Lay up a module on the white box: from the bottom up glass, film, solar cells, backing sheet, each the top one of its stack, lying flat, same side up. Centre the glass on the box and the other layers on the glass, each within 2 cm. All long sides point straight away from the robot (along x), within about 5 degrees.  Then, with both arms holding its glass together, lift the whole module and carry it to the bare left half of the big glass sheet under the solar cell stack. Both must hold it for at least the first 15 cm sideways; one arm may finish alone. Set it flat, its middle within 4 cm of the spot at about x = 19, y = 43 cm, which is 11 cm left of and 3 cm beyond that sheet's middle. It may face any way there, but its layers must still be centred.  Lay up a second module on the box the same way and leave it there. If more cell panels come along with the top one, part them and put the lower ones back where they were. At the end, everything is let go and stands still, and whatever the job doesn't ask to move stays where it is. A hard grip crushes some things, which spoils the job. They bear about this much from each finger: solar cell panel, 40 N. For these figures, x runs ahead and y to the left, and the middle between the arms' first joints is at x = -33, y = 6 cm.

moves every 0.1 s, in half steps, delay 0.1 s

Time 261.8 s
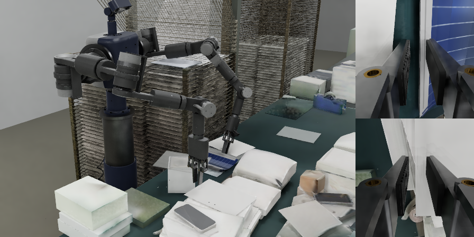C521 R520706605500600499575500434018e454593567 L565735738472589464447454429016e542596774

L497504499
L497504499
L499504498
L499506498
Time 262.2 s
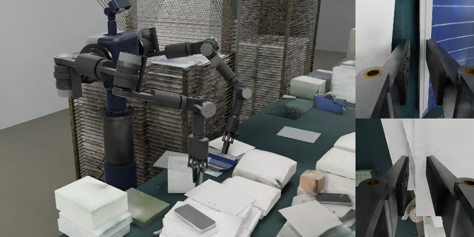C521 R520706605500600499575500434018e454593567 L565736737472589464447454429016e541596774

L497506497
L497504497
L497504499
L497504499
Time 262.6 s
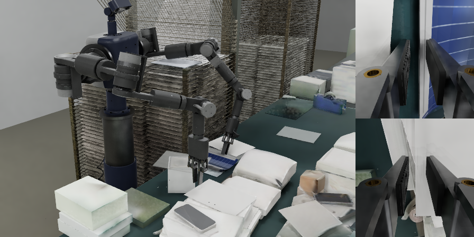C521 R520706605500600499575500434018e454593567 L565737737472589464447454429016e541597774

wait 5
L501500502
L501500502500498500495
L500500500500498500495
L500500500500500500492
